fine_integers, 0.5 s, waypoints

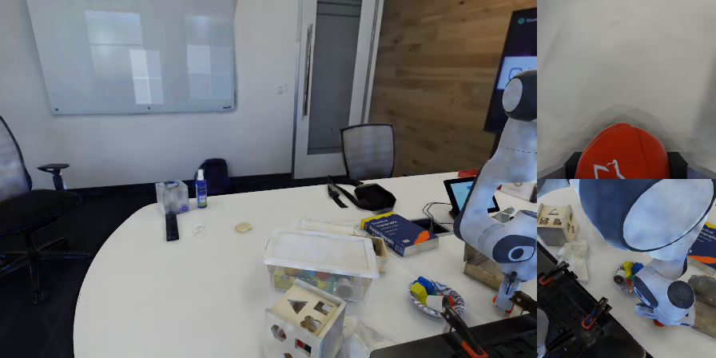R 329 -282 26, -1 0 -100, 46 -89 0, 51. Camera -147 603 660, 89 -28 -35, -29 -96 2
32933,-28210,2606,-30489,-7508,173,5125

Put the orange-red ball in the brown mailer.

33021,-28052,2807,-30467,-7601,168,4252
